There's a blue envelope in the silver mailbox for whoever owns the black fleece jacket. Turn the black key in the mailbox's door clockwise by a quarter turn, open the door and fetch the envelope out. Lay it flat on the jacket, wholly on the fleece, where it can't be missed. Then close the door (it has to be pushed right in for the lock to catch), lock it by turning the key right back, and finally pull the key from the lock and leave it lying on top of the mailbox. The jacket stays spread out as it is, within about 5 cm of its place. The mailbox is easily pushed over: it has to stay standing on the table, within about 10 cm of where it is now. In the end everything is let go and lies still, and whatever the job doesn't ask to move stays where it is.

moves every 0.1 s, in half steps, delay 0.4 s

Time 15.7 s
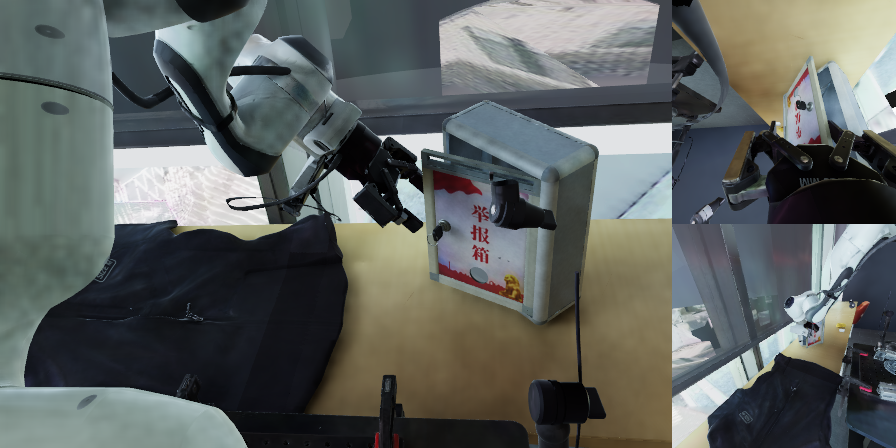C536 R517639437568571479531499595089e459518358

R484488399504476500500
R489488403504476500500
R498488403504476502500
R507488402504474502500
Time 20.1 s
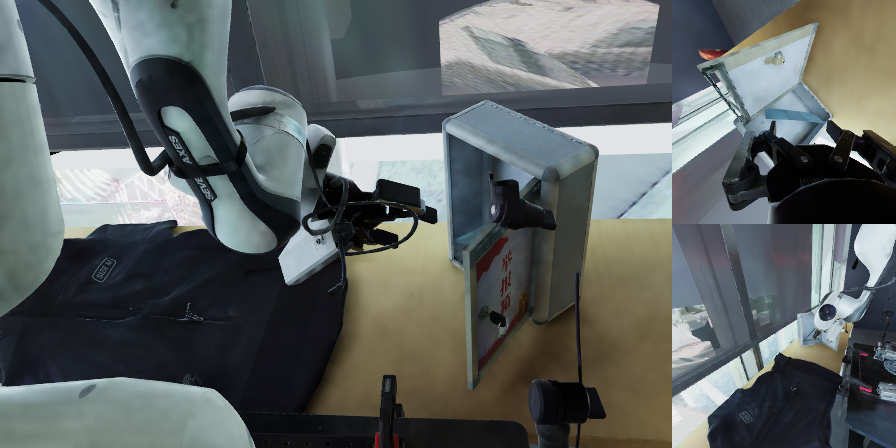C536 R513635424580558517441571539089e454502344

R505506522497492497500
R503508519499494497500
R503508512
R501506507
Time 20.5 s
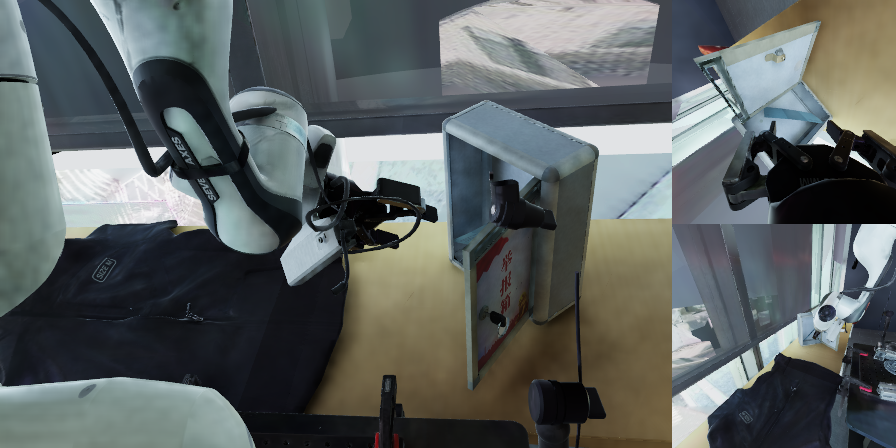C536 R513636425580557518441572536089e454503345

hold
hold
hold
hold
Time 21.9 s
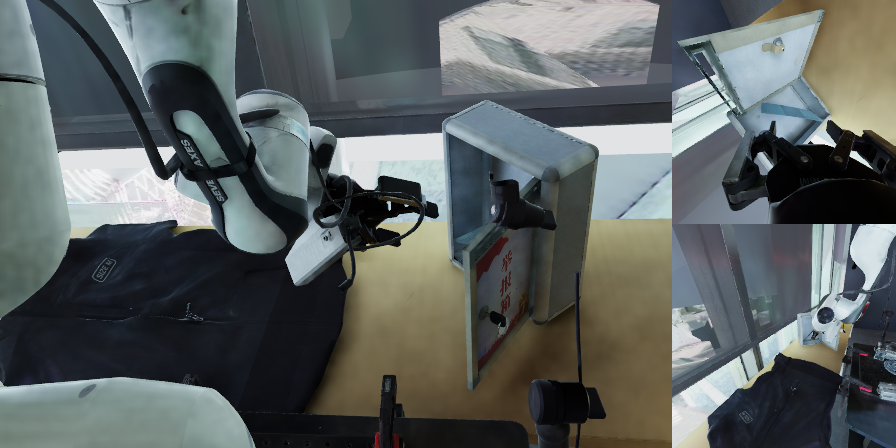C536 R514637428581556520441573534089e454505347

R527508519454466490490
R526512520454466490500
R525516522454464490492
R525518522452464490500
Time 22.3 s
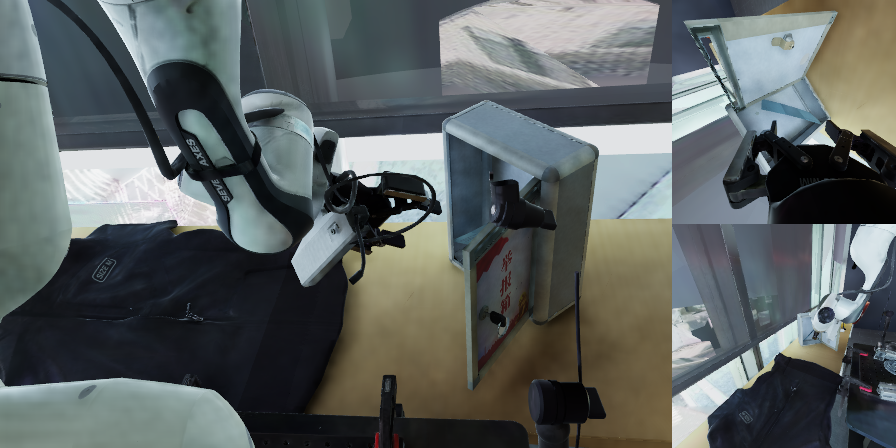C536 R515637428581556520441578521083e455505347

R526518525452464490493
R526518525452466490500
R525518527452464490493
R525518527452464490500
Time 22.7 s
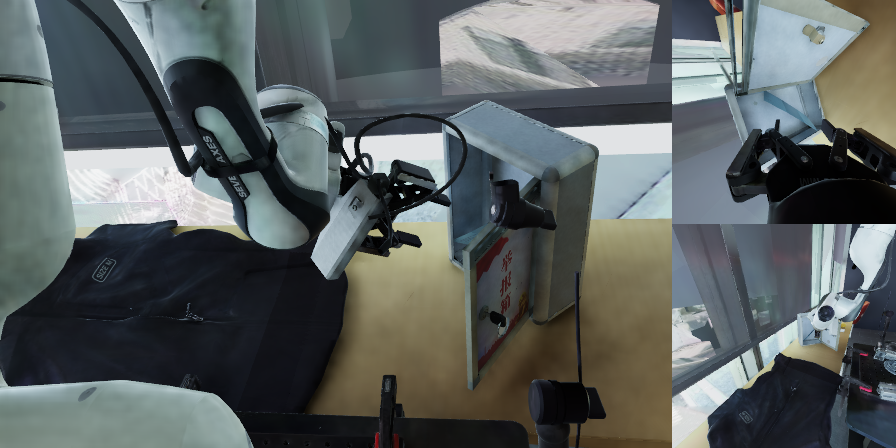C536 R519637430580556521444583493074e456505348

R526518525455464489493
R526516525455464489500
R526516525454464490493
R525516527452464490500
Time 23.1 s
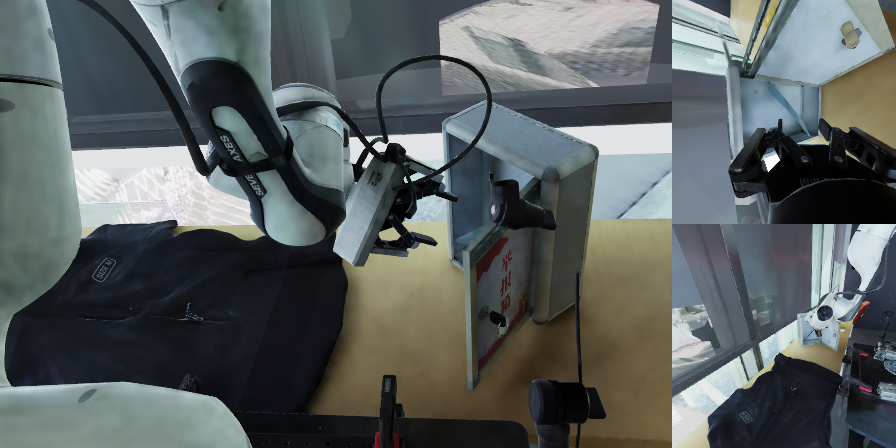C536 R522638432579557522452581466066e457507349

R529518528456466491493
R532522527458468490500
R538532528467474492500
R544538529472478494500
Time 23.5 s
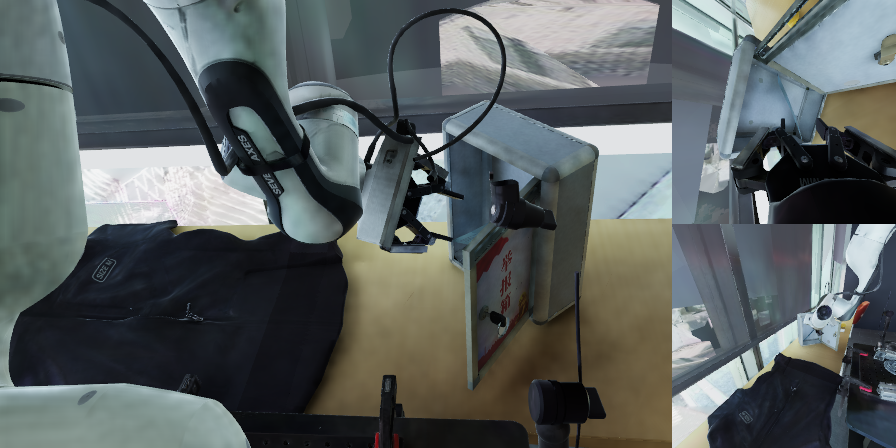C536 R526639434579557523464572441057e459509350

R548546530482486496500
R550548529487490499500
R546546529492494499500
R531536525496494500500
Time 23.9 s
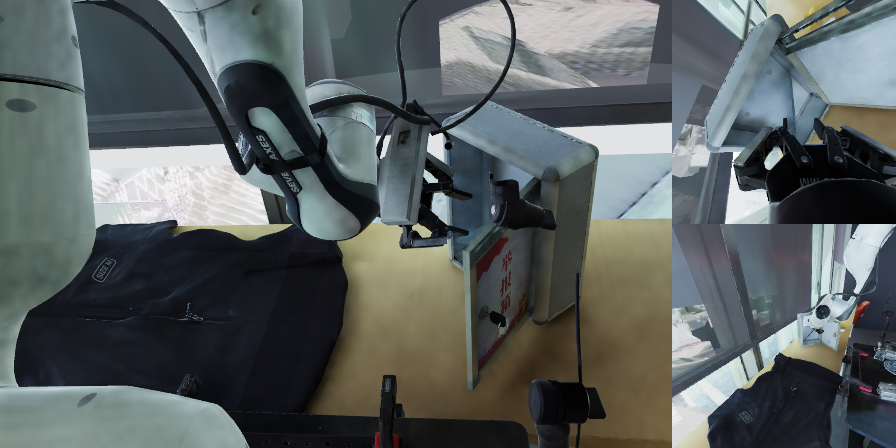C536 R531640436578558523477561424051e461511352

R524530524496494500500
R518526523
R519524522
R519522522
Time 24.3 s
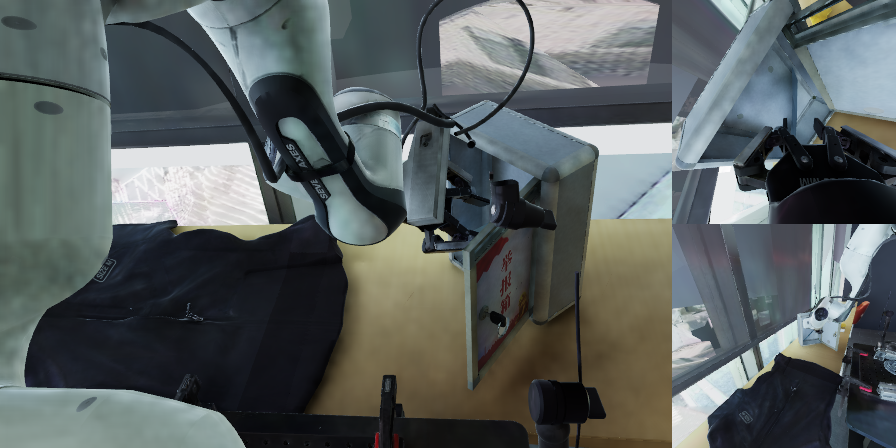C536 R538645437578558522480557420051e464516356

R518522519
R519522517
R519522517
R514520517
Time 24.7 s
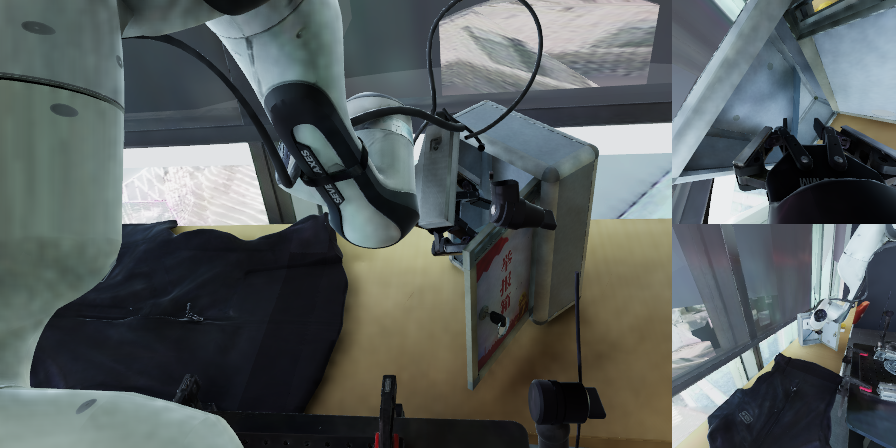C536 R540647439578558522481556420051e465519357

R511518516
R504514515
R502512514
R501510512
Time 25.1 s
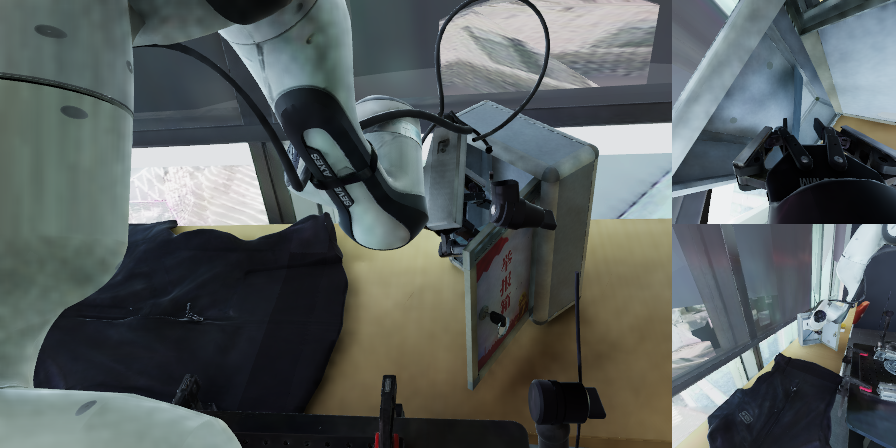C536 R543649440578558522481556420051e467521358

R501510512
R502508510
R502506505
R501504503
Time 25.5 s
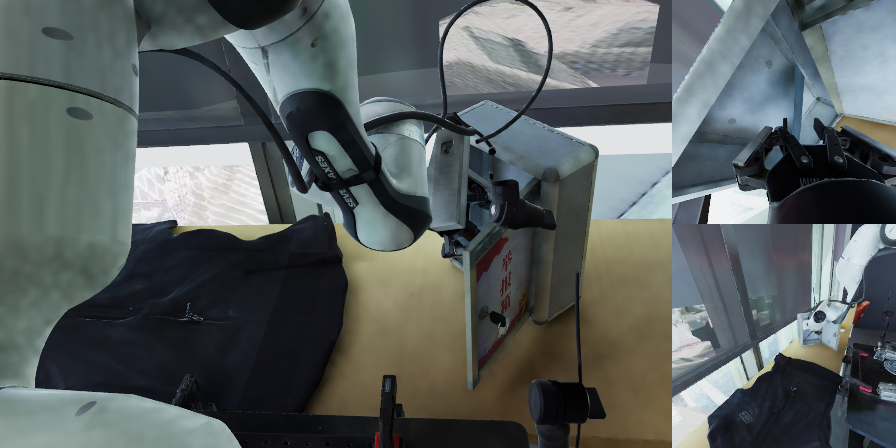C536 R544650440578558522481556419051e467522359

hold
hold
hold
hold
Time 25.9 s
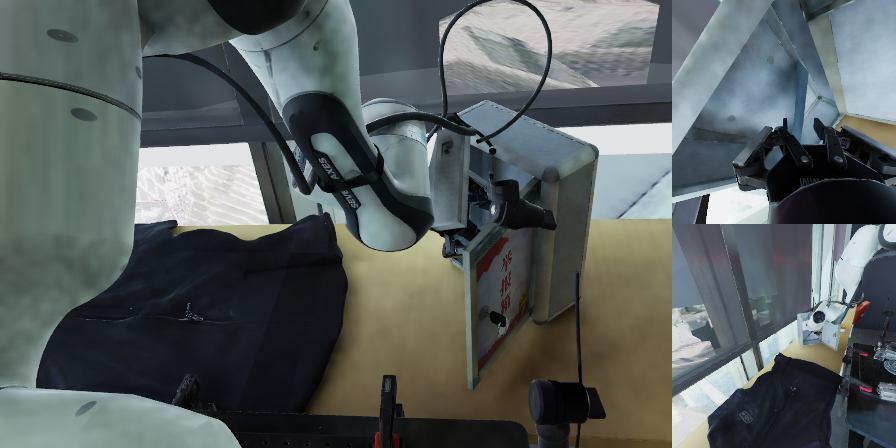C536 R544651441578559523482555419051e467523360

R499498497500502500460
R499498497500502500460
R499498497500502500460
R498498499500502500462
R499498497500502500471
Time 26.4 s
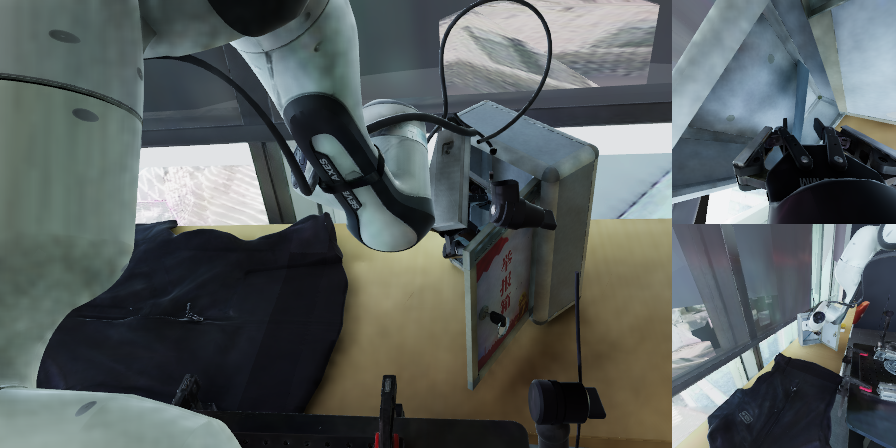C536 R544651442578559523482555419050e467523360

R499498497500502500480
R499498497500502500489
hold
hold
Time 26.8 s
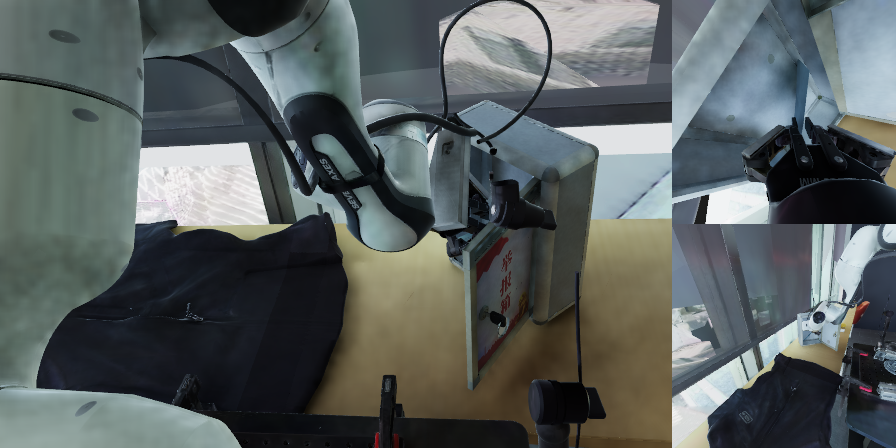C536 R544651442578559523482555419016e467523360

hold
hold
hold
hold
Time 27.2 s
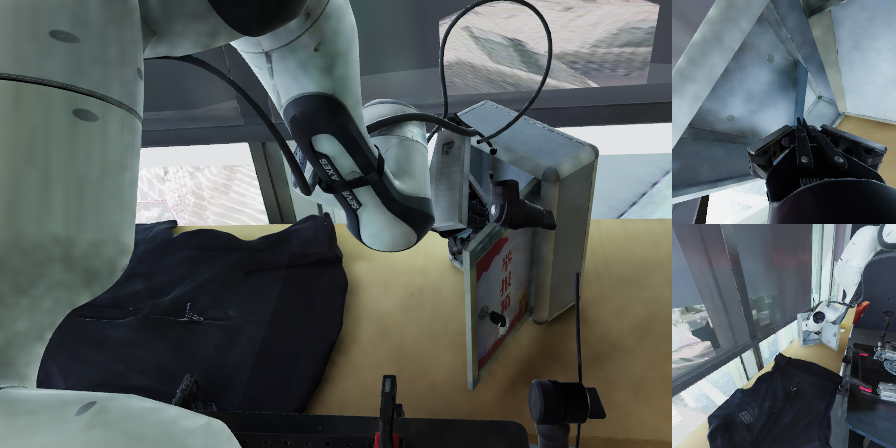C536 R544651442578559523482555419003e467523360

hold
R496490498493498492498
R494482495483498484498
R490474493477498479498
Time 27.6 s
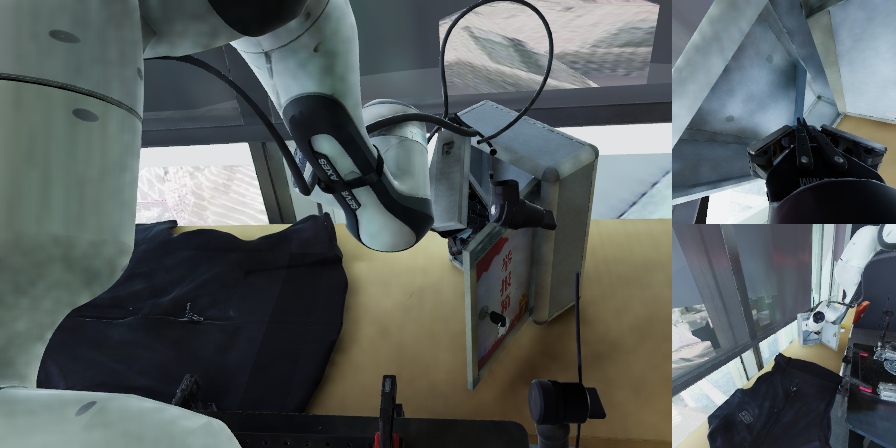C536 R544651442578559522481555419003e467523360

R487472490474498475498
R474470490474498480498
R466468489474496484498
R472476490483498490498
R482482487491498496498
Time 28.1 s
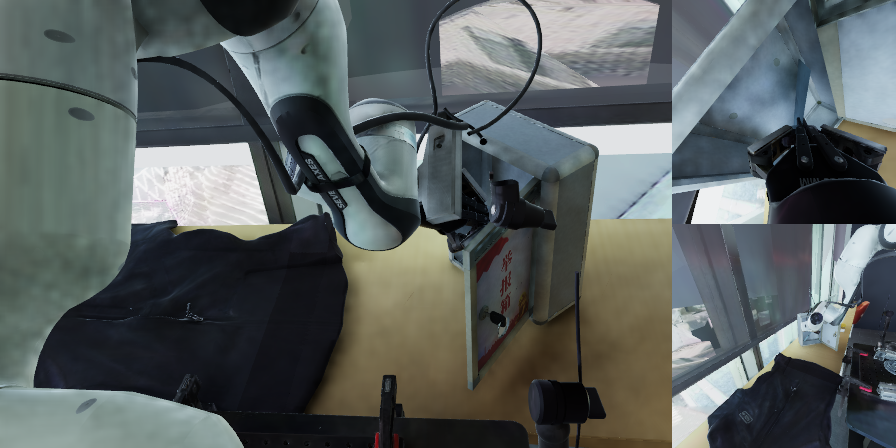C536 R544649441582555519486550415003e465523360

R492488488
R499492487
R499492487
R500492489
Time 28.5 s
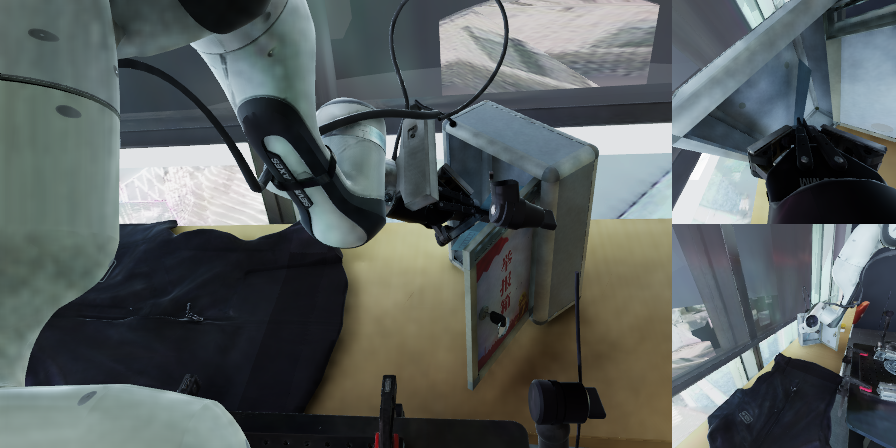C536 R540646442586550514491541409003e461523361

R500494491
R500496496
R499498497
hold
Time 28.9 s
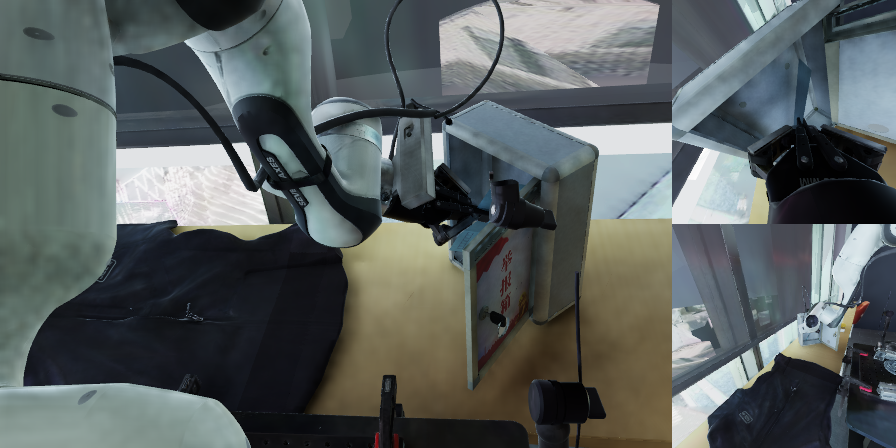C536 R539645441586549514492540409003e460522361

hold
hold
hold
hold
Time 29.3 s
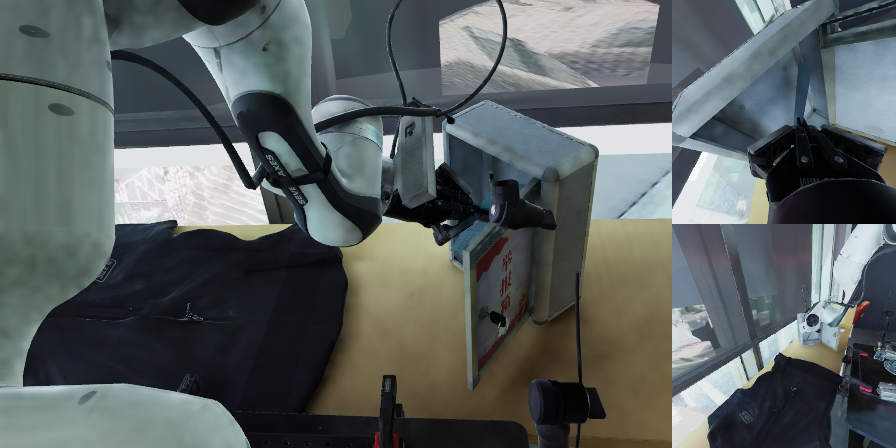C536 R539644440586550513491540409003e460521360

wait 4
R477492503500496496498
R452486500501494494498
R426482489501494494498
R408478476501496494498
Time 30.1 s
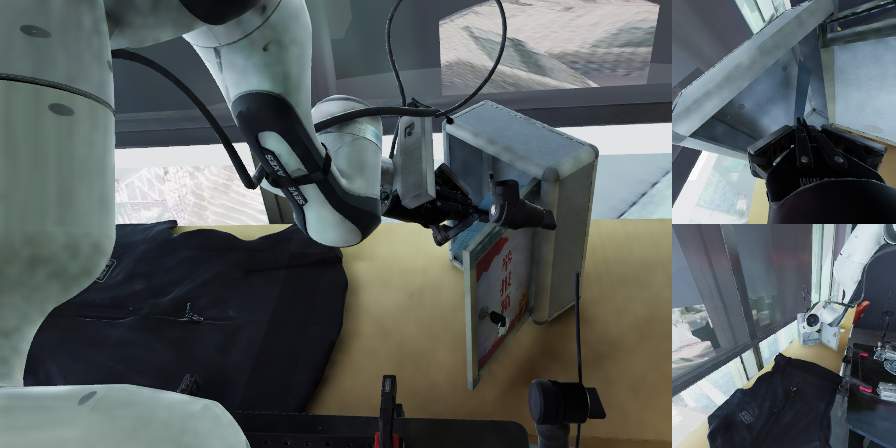C536 R539644440586550513491540409003e460521360

R426480475502498495498
R426482465506498496498
R427486458507500499498
R430488456506500501498
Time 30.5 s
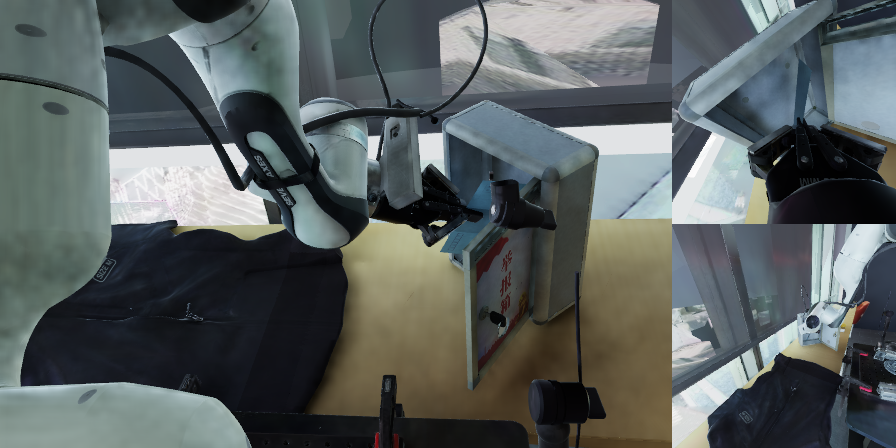C536 R533644440586548515495539408003e458520359

R421488460512502503498
R414488466517502506498
R415488471518502508498
R410490475524504511498
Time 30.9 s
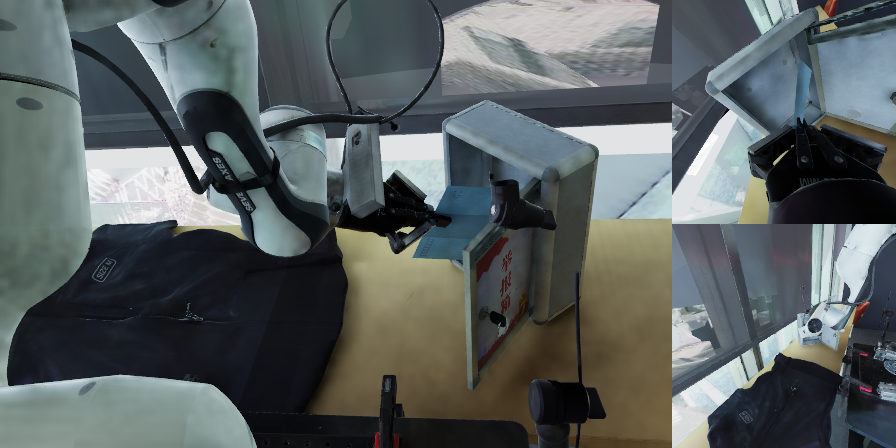C536 R521642437587547517498539408003e453516357

R409492479528504515498
R405494482532504517498
R404496485534504517498
R403496487533504519498
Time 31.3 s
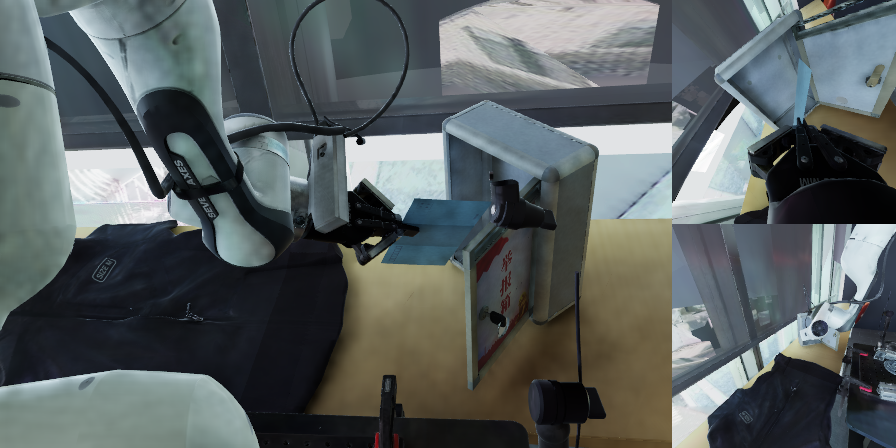C536 R509642433585548521497544410003e449512354

R402498489533504519498
R432498491525504513498
R433502494527502514498
R428506494528504517498
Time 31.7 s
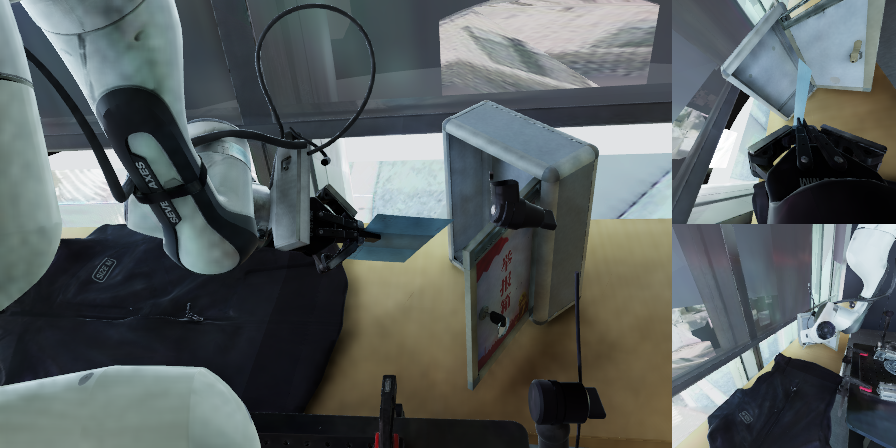C536 R494642432582551527493556417003e445508351

R417508496531504518498
R434506495524502515498
R431510498526502516498
R426512498528502517498
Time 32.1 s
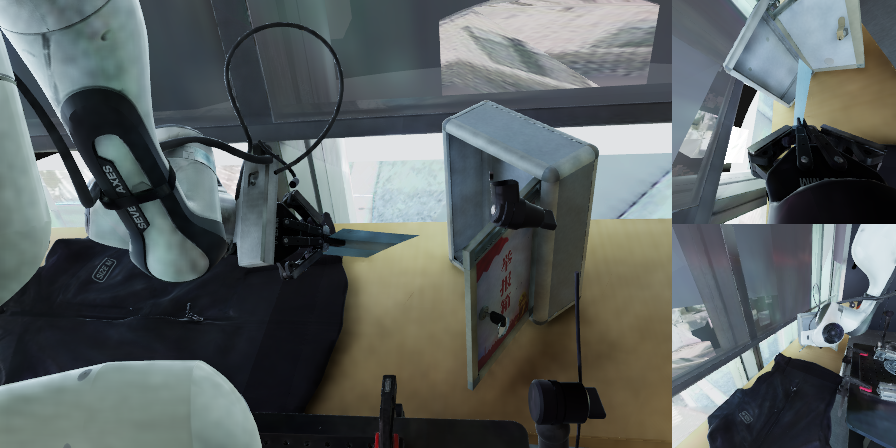C536 R482642432578553533488565425003e442506348

R415516499531504518498
R435514497524504515498
R432518500525504513498
R430524504527504514498
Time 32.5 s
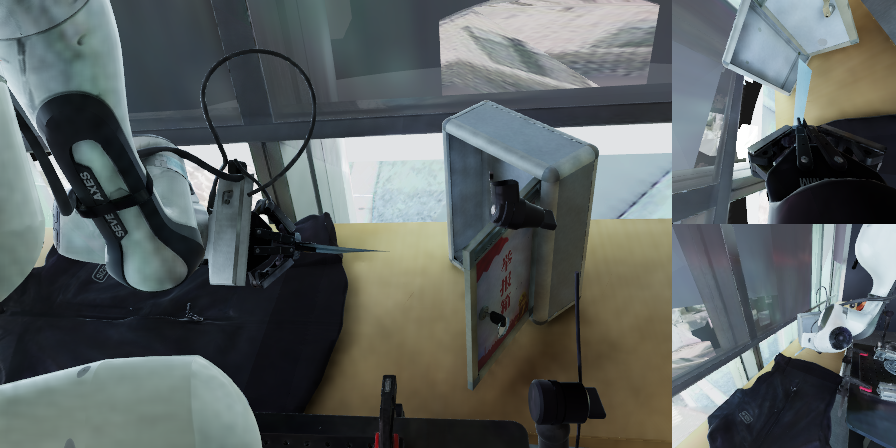C536 R471643432574554540482573434003e439506347

R419530505530504516498
R437530503523504512498
R434536506525504513498
R430542510527504514498
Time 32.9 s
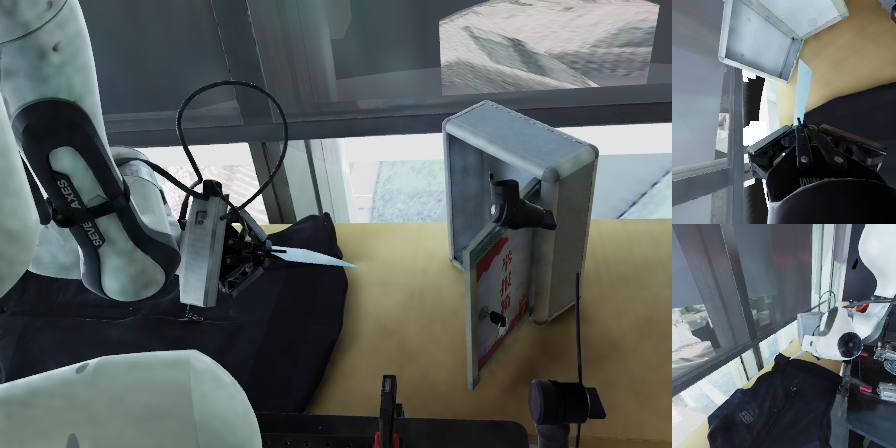C536 R459644432570555546476579443003e436506347

R419546514530504516498
R436542515523502512498
R434550516525502513498
R433554518525504513498
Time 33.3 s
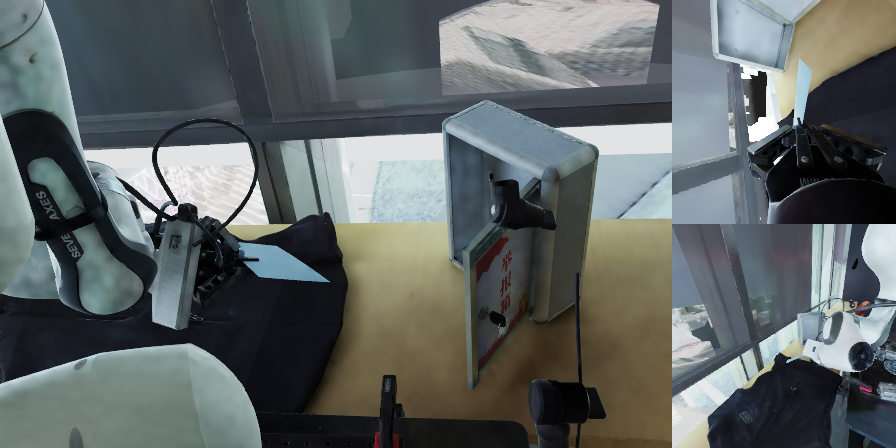C536 R448646432566554552469583453003e433507347

R438554516525504513498
R445562515519504511498
R457564513516504509498
R467562514515504507498
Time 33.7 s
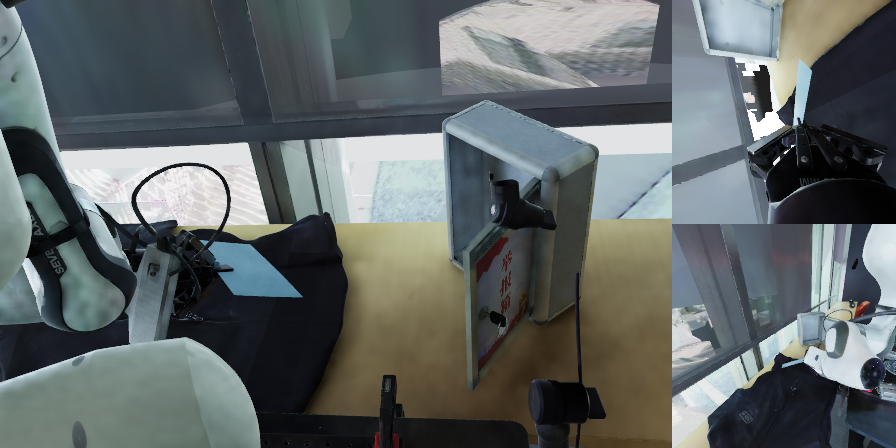C536 R438650432562552559463585463003e428511349

R479552513511502505498
R486550511507502503498
R493546510
R496542509
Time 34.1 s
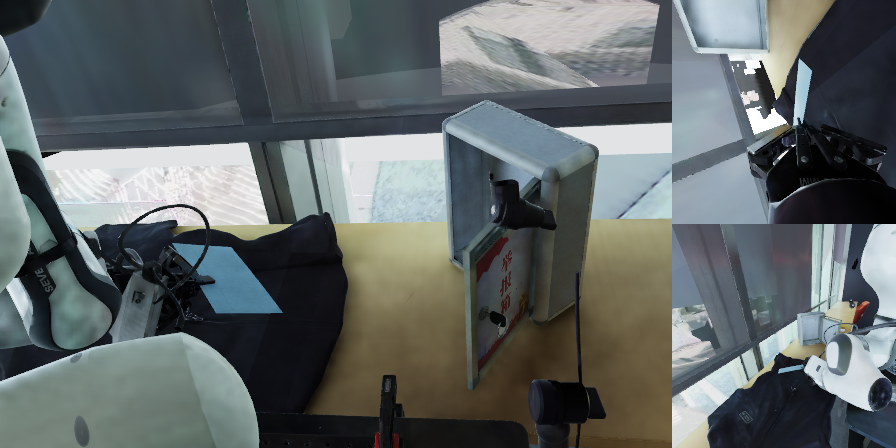C536 R430655433560550562459586470003e424515352

R497542507
R498542505
R498542505
R498540505
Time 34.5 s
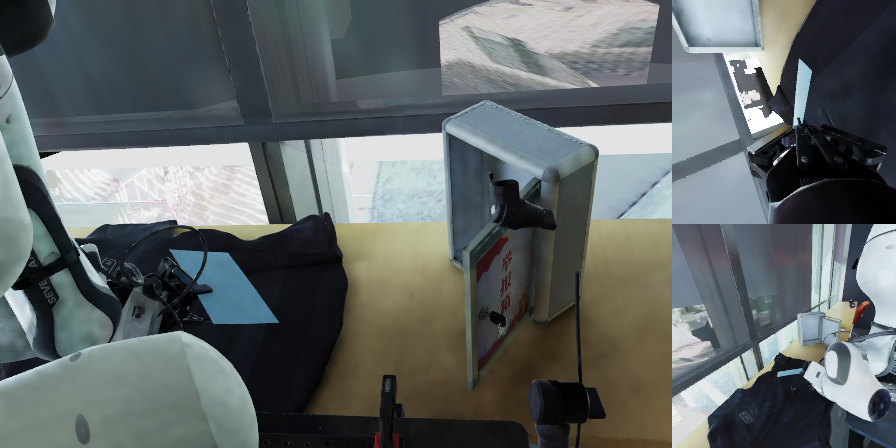C536 R428660434559549564457586473003e422520354

R498534505
R498528505
R498522505
R498520505
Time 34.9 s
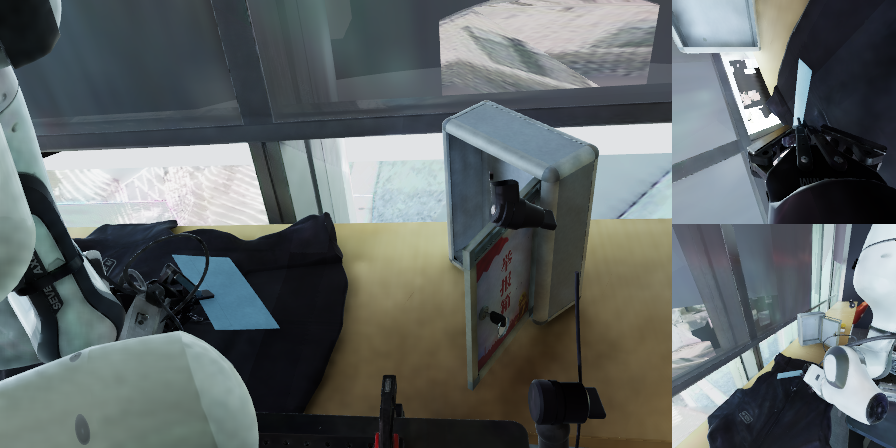C536 R427663434559550564456586473003e422522356

R500518504
R503512503
R504506502
R504500502
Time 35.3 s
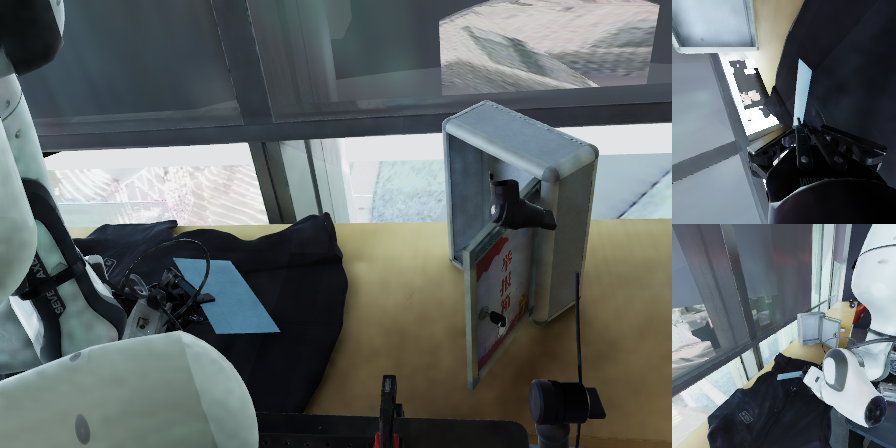C536 R427665434559549564456586474003e421524357

hold
R502496501
hold
hold
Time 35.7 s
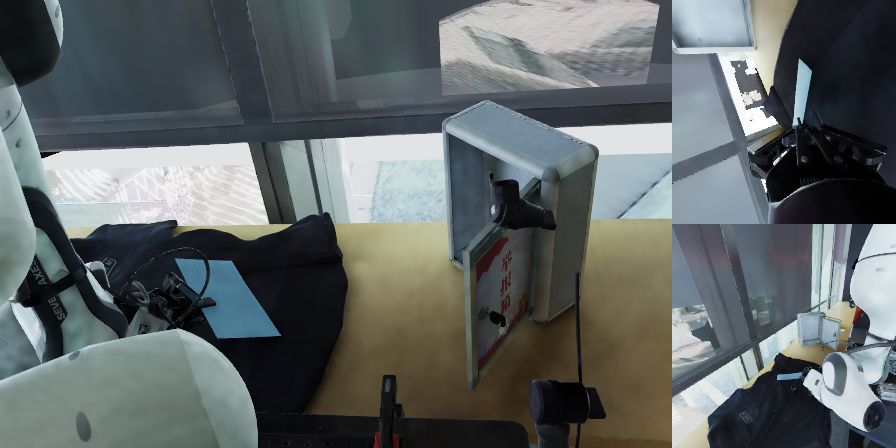C536 R427668435559549564456586475003e420526357

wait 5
R499498497500500500520
R499498497500500500520
R499498497500500500517
R499498497500500500509
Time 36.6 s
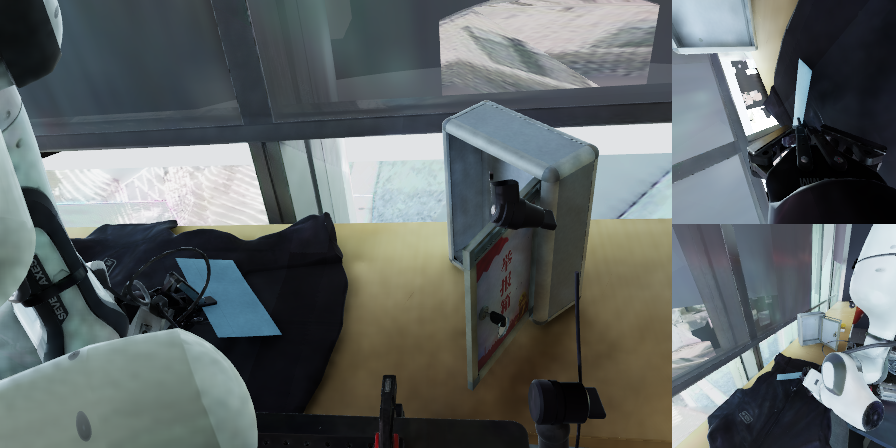C536 R427667435560548564457587475003e419527357

hold
hold
hold
hold
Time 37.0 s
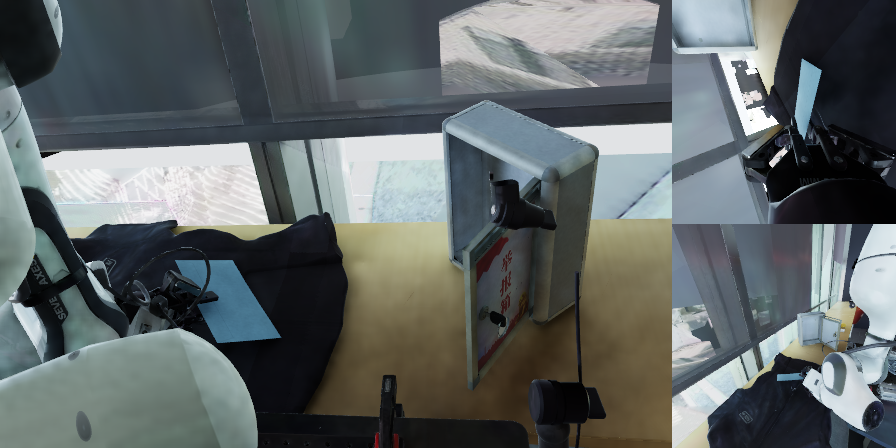C536 R427667435560548564457587475022e419527357

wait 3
R480496487
R459496475
R443484466
R437474459
R448436459
R464406464500506500500
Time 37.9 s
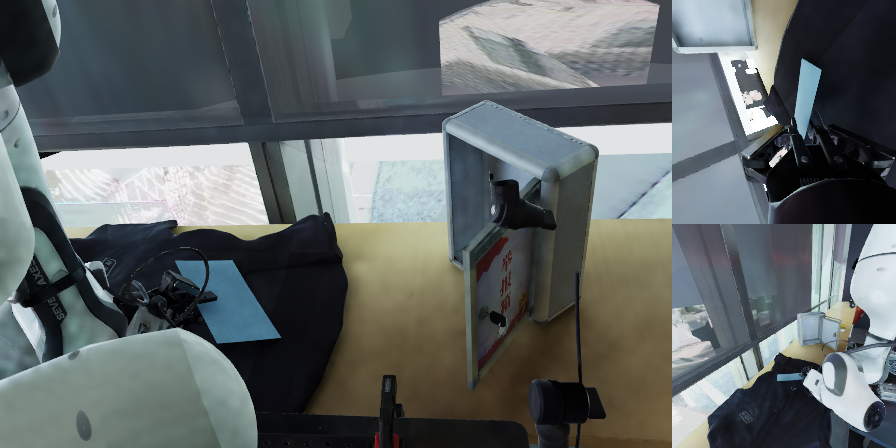C536 R426667434559548565457587475023e419526357

R507404464506516505500
R545414463511526509500
R580442459516534514509
R597466456520540520509
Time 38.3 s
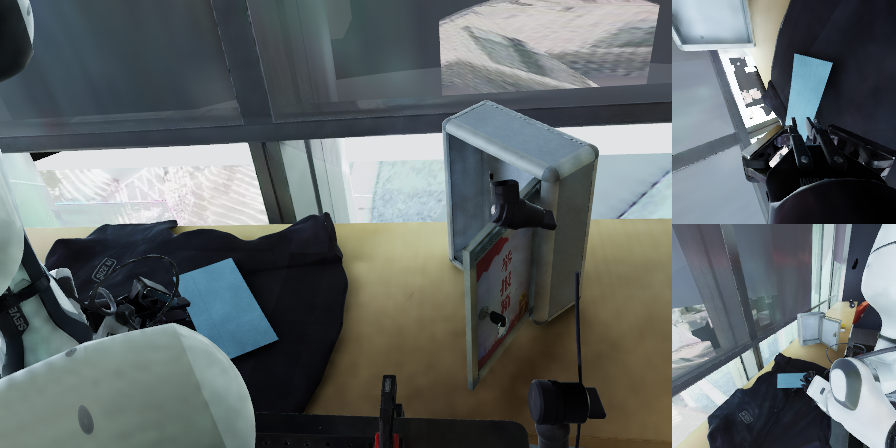C536 R416663430558548566456586475023e416523354

R582484464515534515506
R584490465517534516505
R584490465518536519506
R568490471515530515500
